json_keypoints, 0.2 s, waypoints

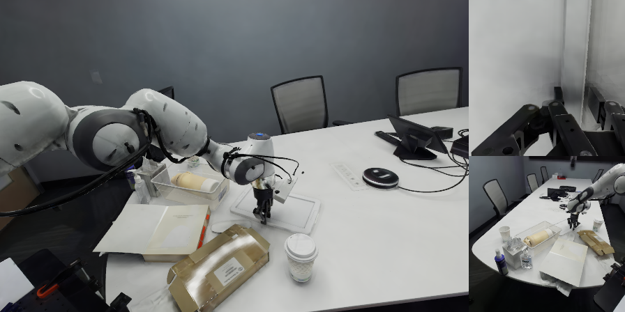R 703 -212 19, 0 0 -100, -100 -2 0, 32. Camera 118 -520 653, 72 51 -47, 52 -85 -12
{"arm": {"points": [703.4, -212.2, 139.0, 729.1, -212.0, 19.0, 677.5, -212.8, 19.1]}}

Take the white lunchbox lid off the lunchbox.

{"arm": {"points": [702.9, -210.7, 137.9, 733.1, -210.6, 17.7, 671.4, -211.6, 18.1]}}
